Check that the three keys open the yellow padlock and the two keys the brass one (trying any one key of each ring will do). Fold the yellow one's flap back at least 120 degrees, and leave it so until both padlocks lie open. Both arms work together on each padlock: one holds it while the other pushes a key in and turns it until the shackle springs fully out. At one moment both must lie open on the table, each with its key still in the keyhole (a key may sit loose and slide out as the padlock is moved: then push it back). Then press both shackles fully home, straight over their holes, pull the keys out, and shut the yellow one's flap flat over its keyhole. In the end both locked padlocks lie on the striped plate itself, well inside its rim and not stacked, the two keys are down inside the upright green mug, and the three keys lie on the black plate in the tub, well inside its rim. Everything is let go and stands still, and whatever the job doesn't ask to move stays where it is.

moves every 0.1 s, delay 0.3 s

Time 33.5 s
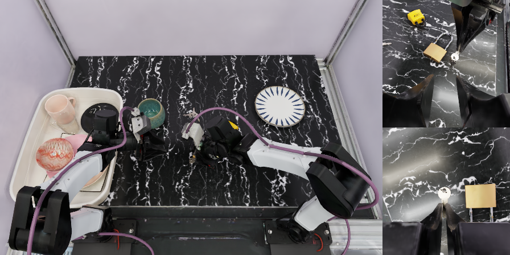C560 R498720348431569521535506593005 L475703352596525515518490402035

R503461513510474515496 L522500513507501500500
R501461515510478515496 L519503511505499501500
R496458519512480519496 L513503510503498501500
R489455517513479521496 L504501511503496501500
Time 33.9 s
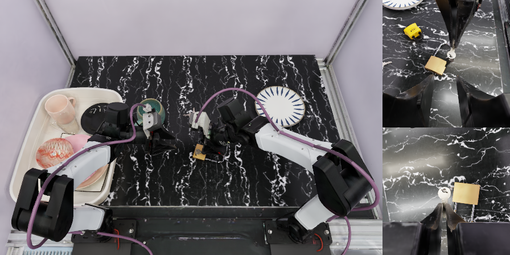C560 R503713351426567507517508598005 L483701354597524507508498400035

R481457515512482520496 L502501511503496500500
R479460515512487517496 L501502509502497501500
R479463513512491514496 L501502508502497501500
R479464512512494513496 L501503506
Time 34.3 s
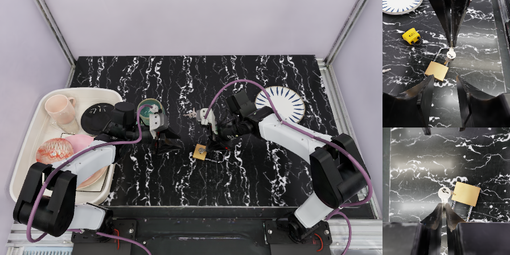C560 R505711353420560495501510599005 L487701354597524506506500400035

R478464514512495512496 L501503504
R477464514512495512496 L501501502
R477464515513496512496
R480464517513497512496
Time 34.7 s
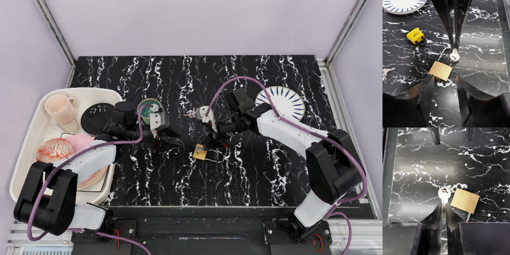C560 R504710353418557491496510599005 L487701356597524508508502400035

R482464518513498512496
R484464519512498512496
R485465518512498511496
R485465518512498511496
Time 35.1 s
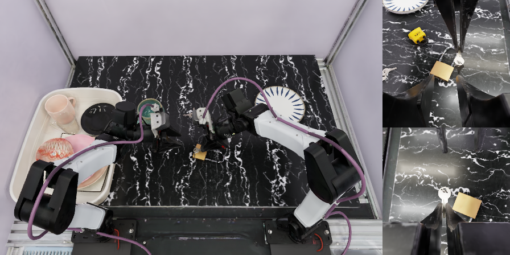C560 R501710352418557489494510599004 L487702357597524509509502400035

R485465518512498511496
R486467516512498511496
R490475511509498509496
R495484506506499505496
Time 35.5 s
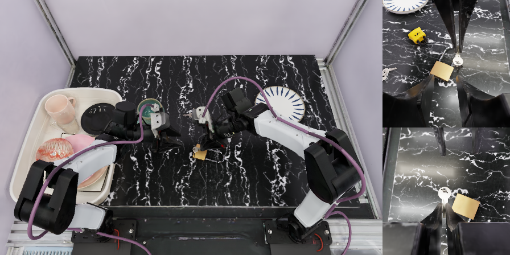C560 R500708353418556490494508599004 L487702357597524509509502400035

R499489503504499503496
R500491502503500502496
R501494501
R501498500
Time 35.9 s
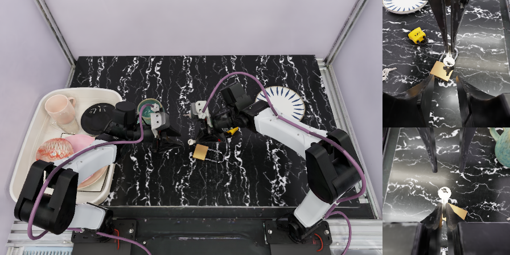C560 R497703357414550492492501600004 L487702357597524509509502400035

R502501499
R502504499
R502504499
R501504499
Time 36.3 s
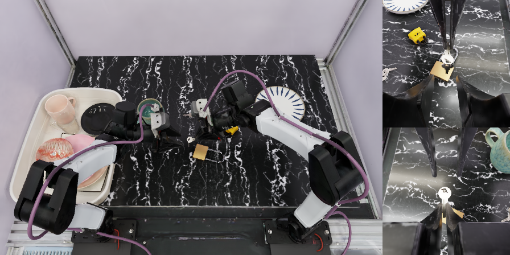C560 R497701357413549493491498600004 L487702357597524509509502400035

R501504499
R501504499
R502504499
R502504499
R501504499
R501504499
R501504499
R501504499
R501504499 L506500499506500502500
R501504499 L511499499512500504500
R502503499 L515499500517499506500
R501503499 L512498505520497507500
R501502500 L508500509519496507500
L505502511515495506500
